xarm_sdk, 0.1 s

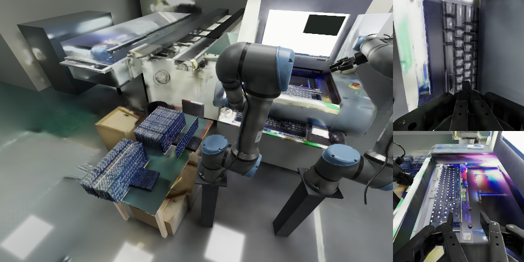R 621 -435 545, 20 78 -59, 97 -25 0, 50. L 407 -15 302, 46 -14 -88, 84 -24 48, 0. Camera -579 292 1007, 74 8 -67, 11 -99 0
right.set_servo_cartesian([621.4, -435.2, 544.7, -179.9, -53.9, 75.2])
right.set_gripper_position(485)
left.set_servo_cartesian([407.4, -14.9, 301.6, 151.2, 0.4, 73.8])
left.set_gripper_position(0)

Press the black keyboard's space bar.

right.set_servo_cartesian([621.4, -435.1, 544.7, -179.9, -53.9, 75.2])
right.set_gripper_position(481)
left.set_servo_cartesian([401.7, 1.0, 275.4, 152.3, -0.4, 74.1])
